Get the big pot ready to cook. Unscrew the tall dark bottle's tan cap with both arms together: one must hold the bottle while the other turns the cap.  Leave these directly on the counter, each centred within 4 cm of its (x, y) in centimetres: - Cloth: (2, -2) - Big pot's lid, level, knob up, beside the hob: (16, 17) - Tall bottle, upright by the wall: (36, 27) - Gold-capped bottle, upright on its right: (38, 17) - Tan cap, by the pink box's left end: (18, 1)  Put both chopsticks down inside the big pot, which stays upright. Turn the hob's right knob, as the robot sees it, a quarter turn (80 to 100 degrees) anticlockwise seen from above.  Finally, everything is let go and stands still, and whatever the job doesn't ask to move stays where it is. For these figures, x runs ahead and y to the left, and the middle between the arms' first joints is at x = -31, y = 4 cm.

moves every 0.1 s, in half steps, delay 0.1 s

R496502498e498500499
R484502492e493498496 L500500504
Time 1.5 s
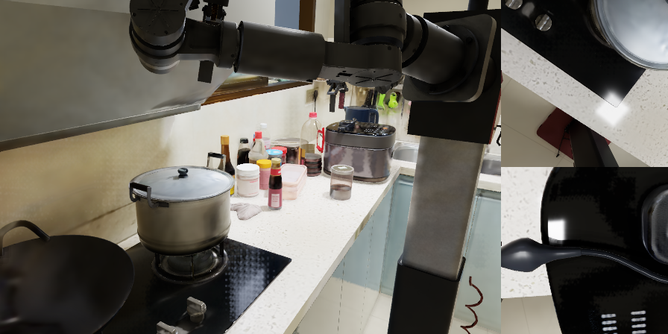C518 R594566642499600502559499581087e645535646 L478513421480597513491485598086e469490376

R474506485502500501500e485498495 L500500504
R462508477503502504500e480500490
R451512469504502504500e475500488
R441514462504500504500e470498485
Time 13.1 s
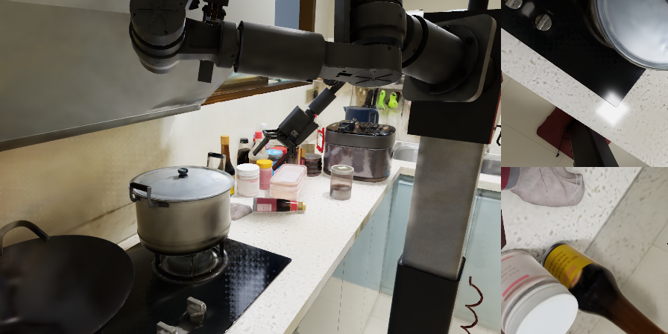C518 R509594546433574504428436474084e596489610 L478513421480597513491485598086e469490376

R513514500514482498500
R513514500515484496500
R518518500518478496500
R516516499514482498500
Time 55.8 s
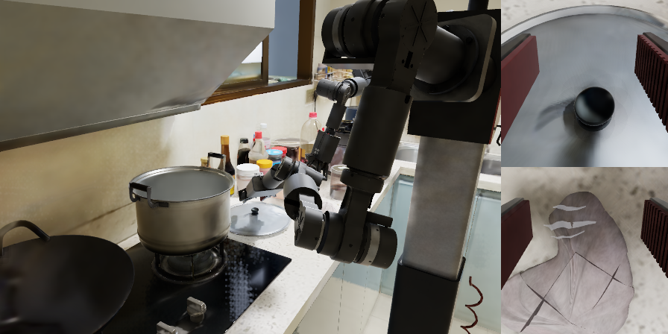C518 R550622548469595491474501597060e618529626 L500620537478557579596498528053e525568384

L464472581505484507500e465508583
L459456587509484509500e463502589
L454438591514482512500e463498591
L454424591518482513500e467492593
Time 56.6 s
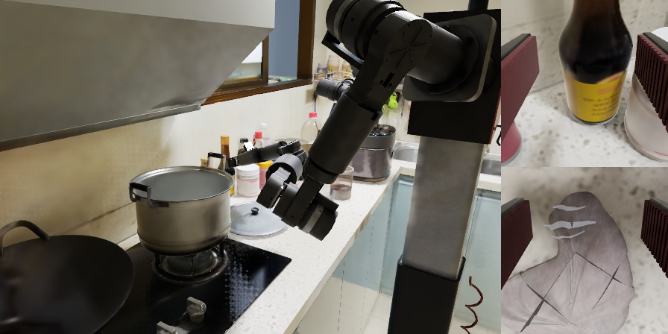C518 R550622548469595491474501597060e618529626 L482594570450535580585500553053e513566417

L485430544515494510500e488486543
L492458525511496505500e492492525
L497484510e497496510
L499496502
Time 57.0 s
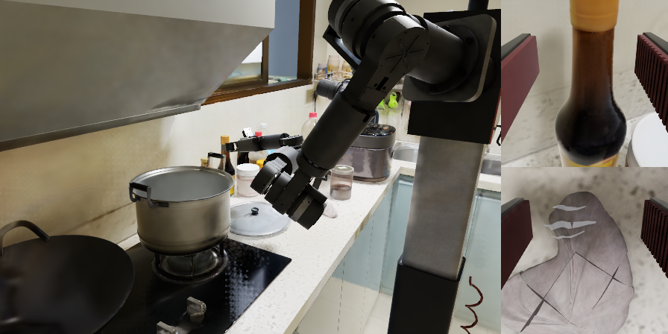C518 R550622548469595491474501597060e618529626 L480584576446526580583499556053e510564424

hold
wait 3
L496506509
L491514518
L488516521
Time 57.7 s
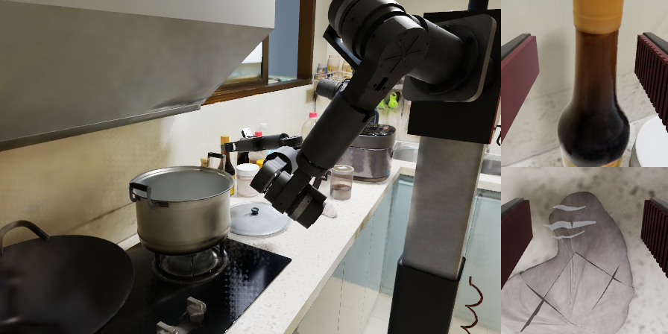C518 R550622548469595491474501597060e618529626 L479586577445526580582499557053e510564425

L489516521
L489514521
L491512518
L491512518
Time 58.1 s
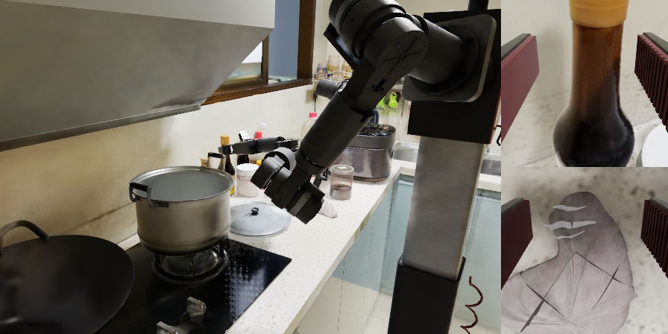C518 R550622548469595491474501597060e618529626 L476589581445526580582499557053e511563429

L490514520
L489516521
L489516521
L489514521
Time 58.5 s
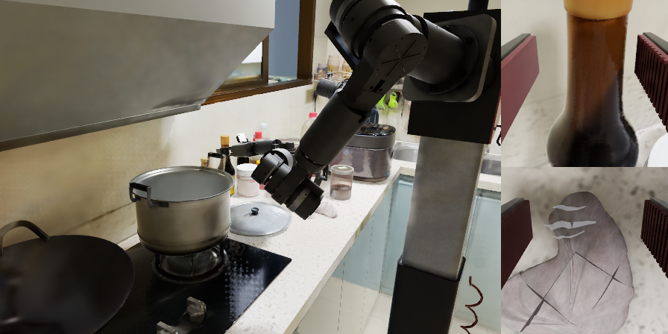C518 R550622548469595491474501597060e618529626 L474592585445526580582499557053e511562433

L491512518
L496506509499500502460
L499500502499500502460
L502500501500500500460
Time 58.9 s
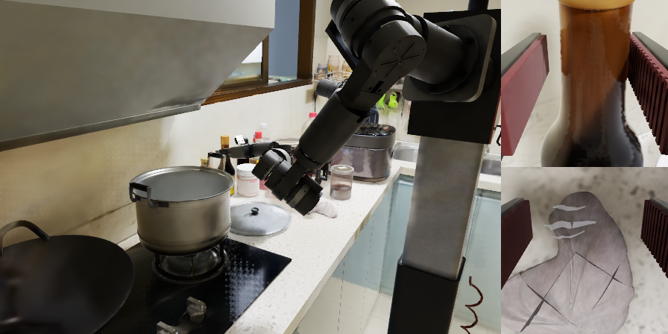C518 R550622548469595491474501597060e618529626 L473594588446526580583500556034e511561435

L500500500501500498466
L500500500501500498466
L500500500500500500466
L496490496
L492480489504500502490
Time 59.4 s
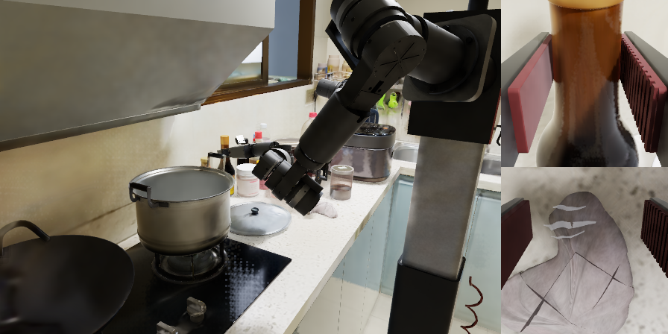C518 R550622548469595491474501597060e618529626 L474594587446526580583500556034e511561434

L492480489
L496480485
L500480478502502501490
L503480477
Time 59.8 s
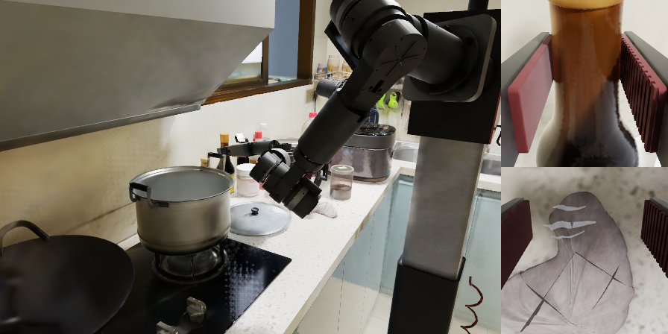C518 R550622548469595491474501597060e618529626 L474590584447525581583499555034e509562431

L501482476499502502490
L500482478
L500484482
L501484480500502500490
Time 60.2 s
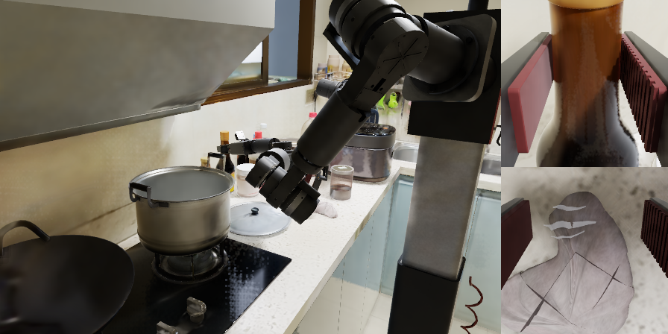C518 R550622548469595491474501597060e618529626 L474587579447525581584500555034e508562425

L502482479
L500480478502502501490
L501480476
L503480477499502502490
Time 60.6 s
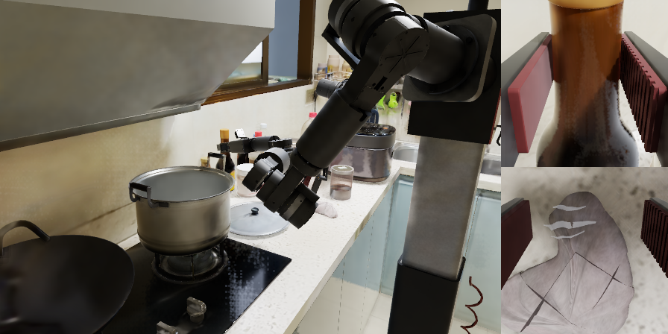C518 R550622548469595491474501597060e618529626 L474584575448524582585499553034e506562421

L503484481
L500490491
L498496499
L499496502
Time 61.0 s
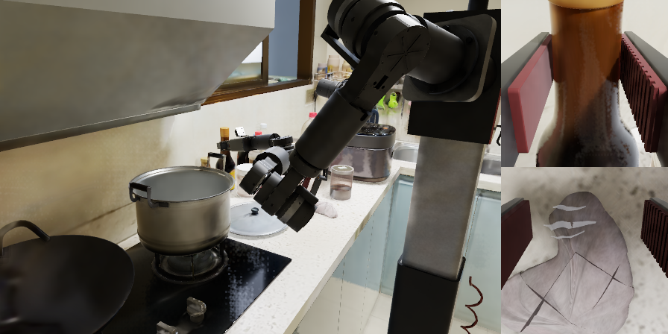C518 R550622548469595491474501597060e618529626 L475583572449525582585500553034e505562418

L500494500
L500494500
L499496502
hold
hold
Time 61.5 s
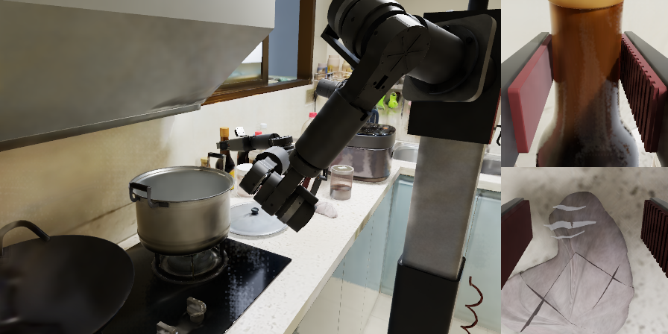C518 R550622548469595491474501597060e617529626 L474583572448525582585500553034e505562418

R494496504500502500500e496496498
R479488516502512496500e484486492
R458474530504526493500e467470481
R440456539503538490500e452456471
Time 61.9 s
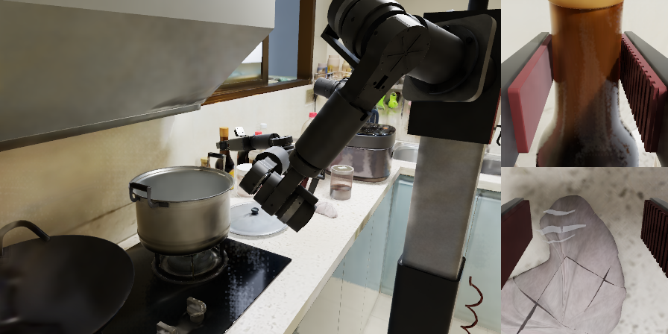C518 R546620552471596495483500599060e614525624 L474582572448525582585500553034e505562418

R430436541503546490500e445442463
R428416536502552487500e440428454
R435396523498556486500e439416447
R444380510496560487500e444408443
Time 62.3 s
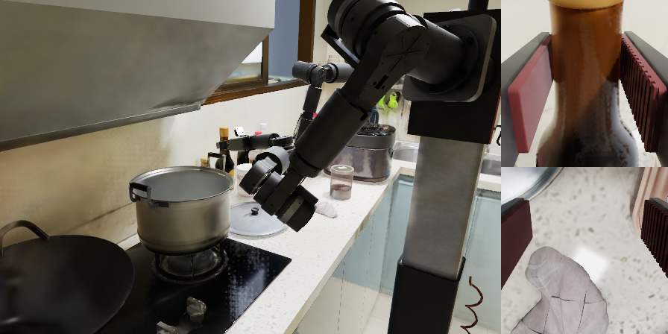C518 R533604560481598505522499597060e603512615 L474582572448525582585500553034e505562418

R457368496493558487500e452404440
R471362481493554487500e461406438
R482362469490550488500e469408437
R495376462490544488500e479418443
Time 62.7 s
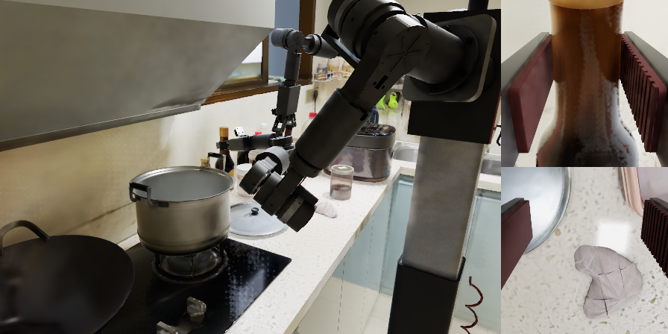C518 R527577557494600505560500580060e594494604 L474582572448525582585500553034e505562418

R504392462491534491500e487430451
R504418469492524494500e494448463
R504450479496512496500e496468476
R500480491e497486487
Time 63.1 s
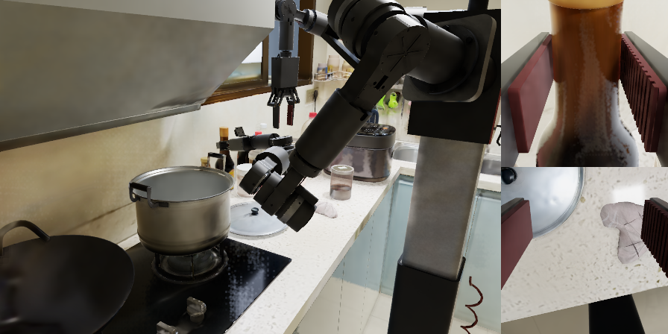C518 R527560551500600500574500567060e592483597 L474582572448525582585500553034e505562418

R499494497
hold
hold
hold
